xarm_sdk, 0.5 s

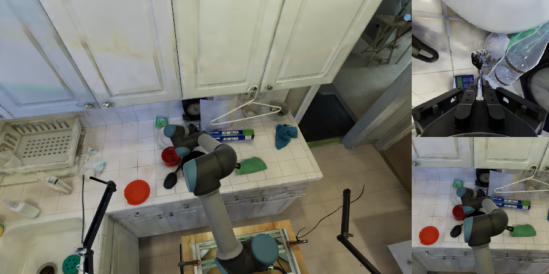R 755 171 56, 34 -64 -69, 94 21 28, 7. Camera -95 265 1245, 56 -9 -82, -16 -99 0
arm.set_servo_cartesian([755.4, 170.6, 56.5, 158.2, 42.1, 87.4])
arm.set_gripper_position(74)

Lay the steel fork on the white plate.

arm.set_servo_cartesian([743.2, 272.7, 85.6, 157.8, 41.6, 84.3])
arm.set_gripper_position(0)
